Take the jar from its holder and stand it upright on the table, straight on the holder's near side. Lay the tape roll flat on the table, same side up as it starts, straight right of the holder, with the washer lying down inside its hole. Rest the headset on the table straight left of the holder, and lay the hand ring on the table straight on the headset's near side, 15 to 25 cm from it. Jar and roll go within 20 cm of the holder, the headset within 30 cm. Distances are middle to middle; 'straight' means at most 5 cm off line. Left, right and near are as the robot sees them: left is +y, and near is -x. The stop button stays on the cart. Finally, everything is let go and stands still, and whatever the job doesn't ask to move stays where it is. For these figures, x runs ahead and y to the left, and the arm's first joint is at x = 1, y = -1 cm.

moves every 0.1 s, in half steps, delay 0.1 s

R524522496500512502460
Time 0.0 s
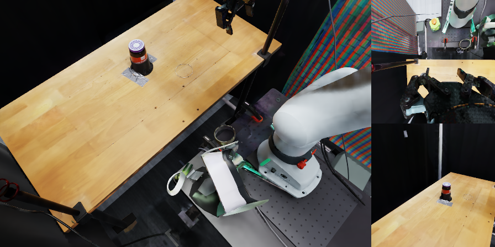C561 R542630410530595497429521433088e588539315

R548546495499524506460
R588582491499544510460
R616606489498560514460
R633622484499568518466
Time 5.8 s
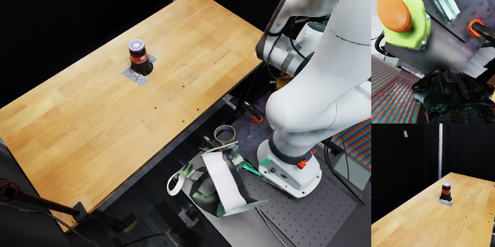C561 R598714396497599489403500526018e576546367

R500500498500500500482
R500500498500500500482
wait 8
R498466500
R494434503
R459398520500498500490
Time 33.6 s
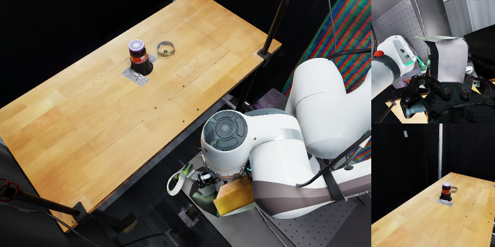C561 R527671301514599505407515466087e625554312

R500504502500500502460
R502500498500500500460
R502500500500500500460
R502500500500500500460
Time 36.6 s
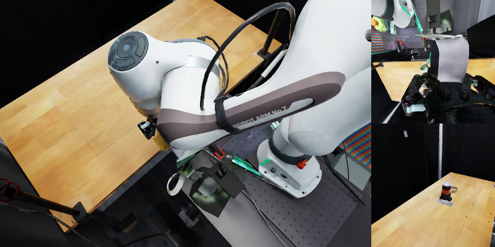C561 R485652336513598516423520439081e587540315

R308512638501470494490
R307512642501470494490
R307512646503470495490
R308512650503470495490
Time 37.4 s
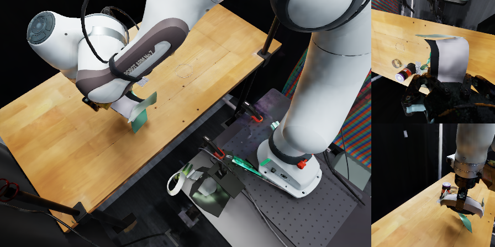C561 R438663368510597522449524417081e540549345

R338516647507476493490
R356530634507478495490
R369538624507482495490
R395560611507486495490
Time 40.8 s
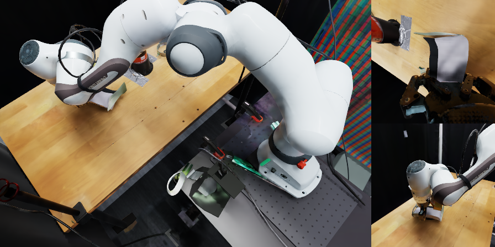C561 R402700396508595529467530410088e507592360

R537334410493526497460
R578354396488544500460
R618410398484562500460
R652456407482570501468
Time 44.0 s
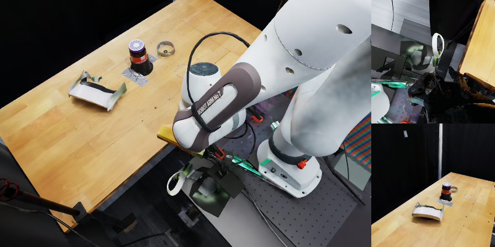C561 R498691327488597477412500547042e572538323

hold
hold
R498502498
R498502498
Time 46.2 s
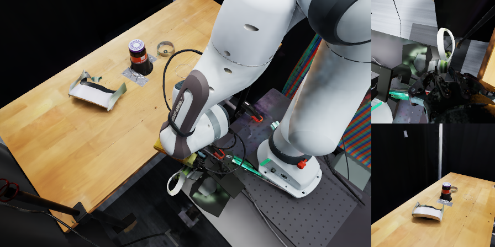C561 R501708321502595468416519551042e547544335

R492522497
R493524497
R493518497
R494514499
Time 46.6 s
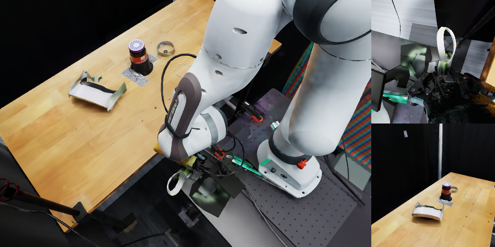C561 R501710320502595467417519552042e544545336

R492508501
R492504503
R493502505
R495502505
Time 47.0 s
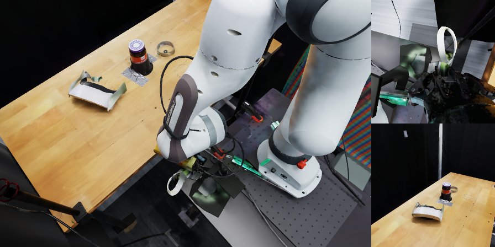C561 R501711319502595467417520552042e542546337

R496502503
R498502500502500502460
R498502500500500502460
R500502500500500500461
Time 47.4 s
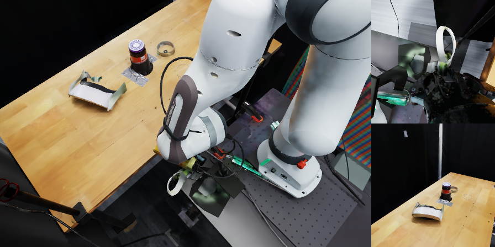C561 R501711320501595469416518552034e542546337

R500502500500500500471
R500500500500500500475
R500500500500500500475
R500500500500500500475
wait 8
R488476516
R477450534
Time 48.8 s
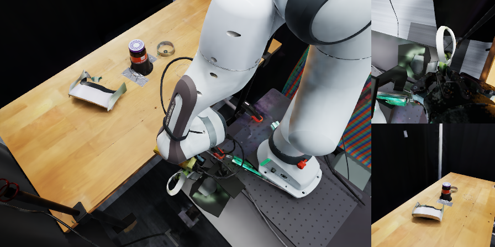C561 R500712320501595469416517552026e542546337

R443416555
R417386571
R393376586498506498490
R385378596498508498490
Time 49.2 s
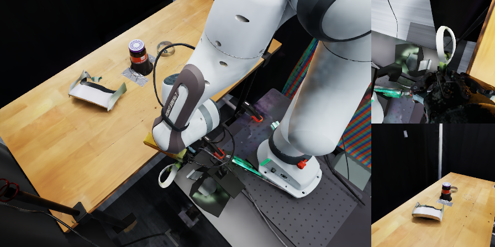C561 R491704327500595469415517550026e547544337

R387406612497510494490
R389434622495510493490
R392466633493512491490
R391490639490514489490
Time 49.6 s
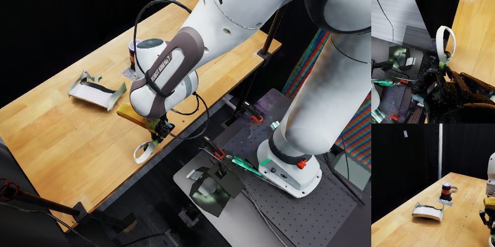C561 R472690343497595469416515552026e551543340

R397514635490514487490
R400528628490512487490
R419552597492510487490
R440570570494506489490
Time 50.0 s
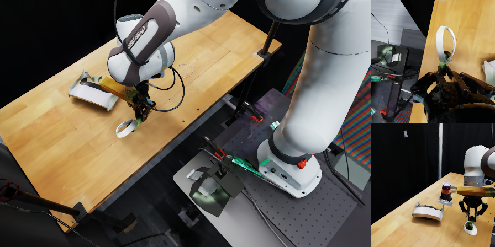C561 R457691363496594466419517556026e541550351

R465572537496504488490
R482562517497502490490
R491546509499502492490
R495534509501502494490
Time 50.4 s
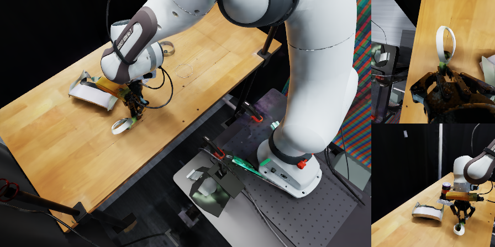C561 R451702369498593462421521557026e531559359

R498520510
R499510510
R501504510
R501500508
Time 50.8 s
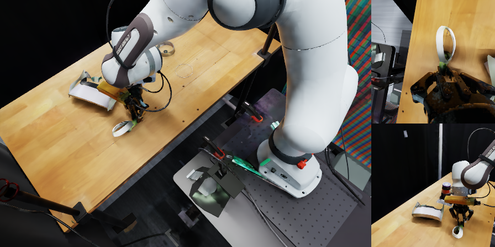C561 R451707369499592462421523557026e529562361

R503498508
R503498508
R503498508
R503498508
R503498508
R503498508
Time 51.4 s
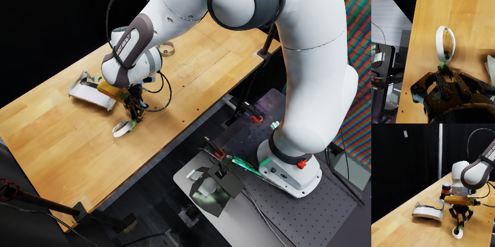C561 R451707369499593462421522557026e528563361

R503498506
R503498504
R502498500502502498523
R502498498500500498523
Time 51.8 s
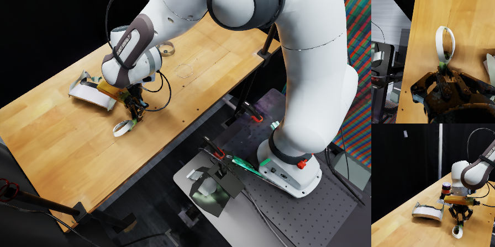C561 R451707370500593463421522557026e528563361

R502498498500500500523
R502498498500500500514
R502498498500500500505
R502498498
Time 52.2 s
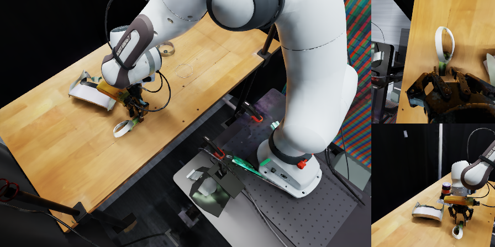C561 R451708370500593464421522558048e528563361

R502498498
R502498498
R502498498
R502498498
R502498498
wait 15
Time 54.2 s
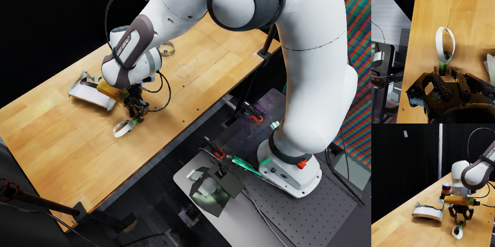C561 R451707370500593464421522558047e529562361

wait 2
R499470508
R500442514
R501398536502496500500
R503368558506492501500
R503368601514482502540
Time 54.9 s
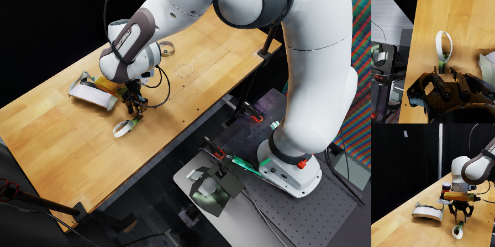C561 R450700372500593464421522557047e531559359

R501382633523474503540
R501404658529466504537
R499424668531460504527
R497434672531456504518
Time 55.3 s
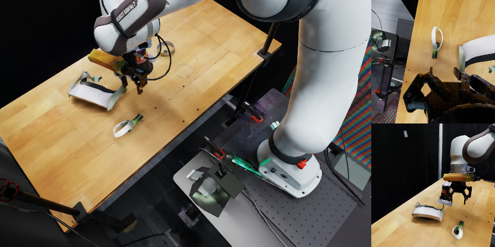C561 R450680389500597476415513551074e539553356

R493438673531456504508
R491448673529458502500
R491456675527462502500
R490482663518470499500
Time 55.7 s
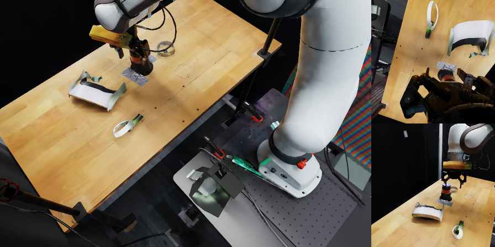C561 R450669413500600493407502537087e540553358

R488506653512478498500
R486526625506484497500
R485534603501486496500
R486532571501488496500
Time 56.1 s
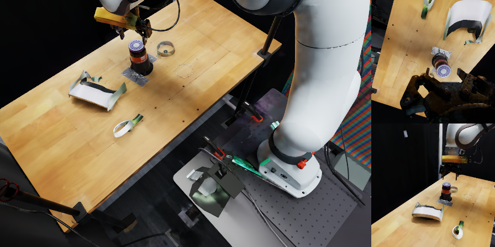C561 R450666432499600500405499530087e539555363

R487524548499490496500
R489518532499492496500
R494512525499492496500
R495512523501492496500
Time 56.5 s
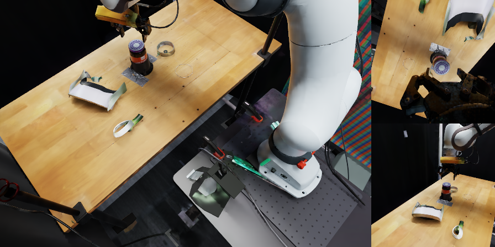C561 R449668436499600500404499529087e536559366

R495512523501492496500
R495512521500492498500
R496510515
R498506510
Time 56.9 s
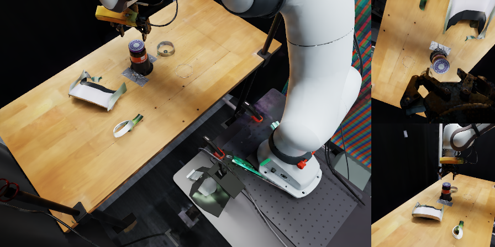C561 R449669438501600500404501526087e535560367

hold
R497496496
R497496494
R499496494
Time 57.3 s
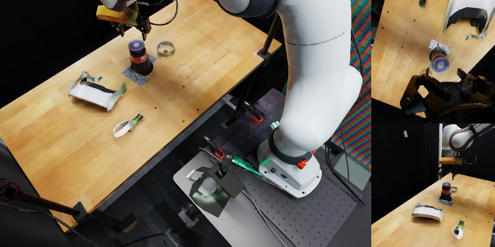C561 R449670440500600500403501525087e535562369

R503498495
R506498497
R506498497
R506498497
R504498497
R503498495
R503498495
R505520495
R509542495
R507562495
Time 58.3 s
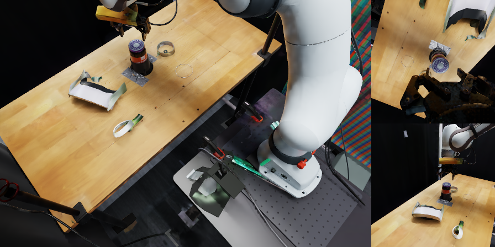C561 R449671439501600499403501525087e535562369

R502572500
R497568505
R493562507
R491552509
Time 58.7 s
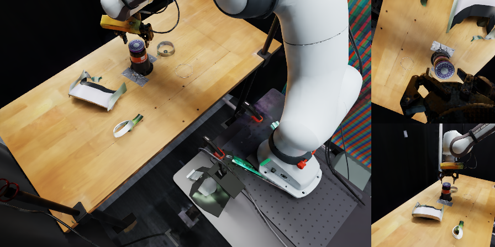C561 R451679438502600498403502525087e534563369

R492544511
R492538511
R492532511
R491530509
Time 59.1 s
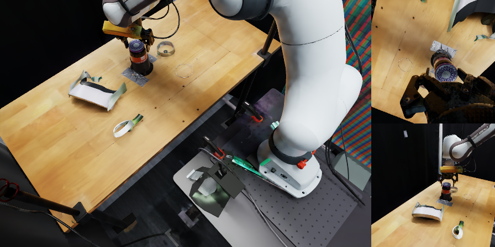C561 R451684438502600498403502525087e532565371

R491530509
R491532509
R491532509
R491526509
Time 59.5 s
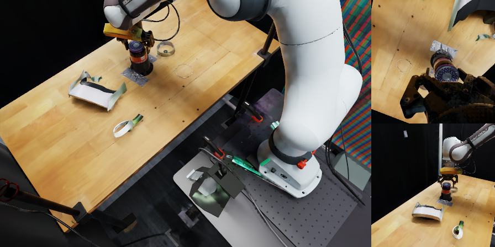C561 R450686438502600498403502525087e532566371

R491520509
R491516509
R491512509
R495512507
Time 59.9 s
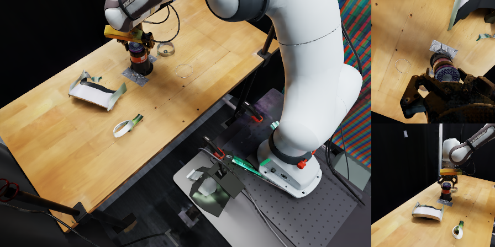C561 R450688438501600498403501525087e531567372

R497510505
R499506504502502500460
R500500502502502500460
R500498502502502500460
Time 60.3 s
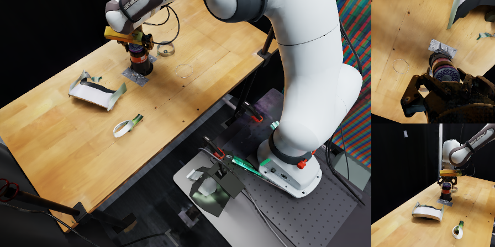C561 R449690439500600499403500525079e531568372

R502496502502502500460
R502498500500502498460
R502498500500502498460
R502498500500502498460
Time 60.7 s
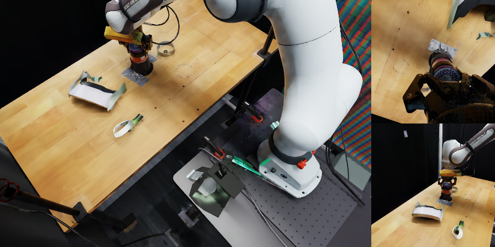C561 R449690439500600500403500525072e531568372

hold
hold
hold
hold
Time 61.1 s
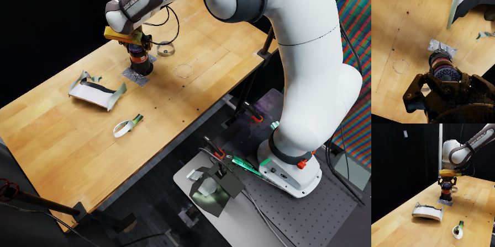C561 R449690439500600500403500526072e531568372

hold
hold
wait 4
R502466500
R502434500
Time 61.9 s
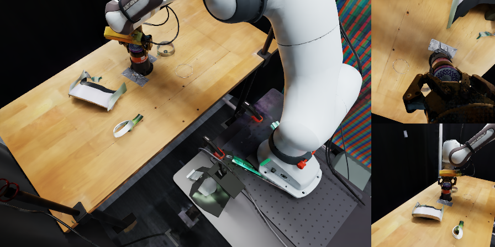C561 R449689439501600500403501526072e531568372

R502398502
R502368500
R502362500
R502368498
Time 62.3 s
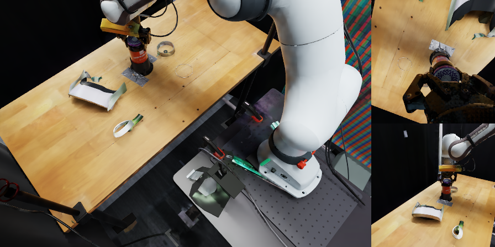C561 R449679439502600499403502526072e532565370

R501386496
R501400496
R506420485
R512434472503498506490
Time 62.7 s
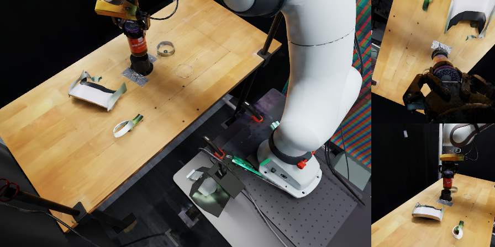C561 R451664439503600499404503526072e537559366

R540466440503498506490
R565494406
R591518375503498506490
R604532357503498508490
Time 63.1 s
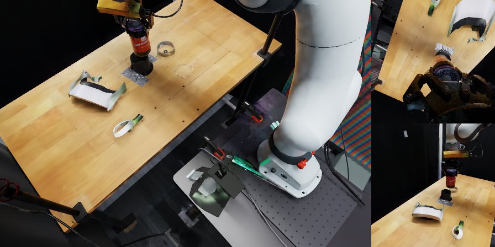C561 R456661433504600498404504526072e541554362

R600550366503500510490
R587564380503500510490
R558580415506500511490
R532592445506500511490
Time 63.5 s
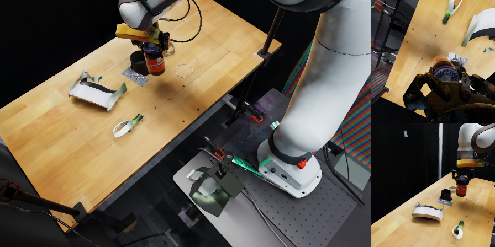C561 R471671416505600498403506525072e549547354

R509578468506500511490
R496564484503500510490
R483548494503500510490
R478538499503500510490
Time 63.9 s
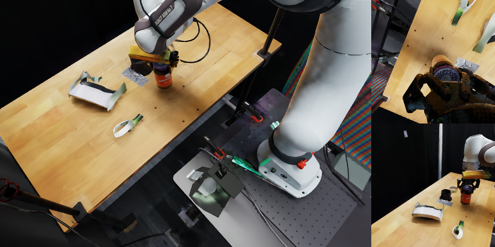C561 R476684410505600498403505526072e548547354

R476524502505500509490
R478516501505500509490
R478508501505500509490
R478504501505498509490
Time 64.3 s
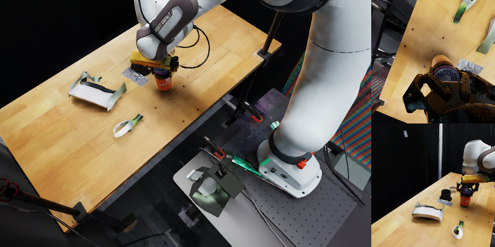C561 R476690410504600498404505526072e546549356

R480500501505498509490
R480496499505498509490
R482496499503498508490
R482496499503498508490
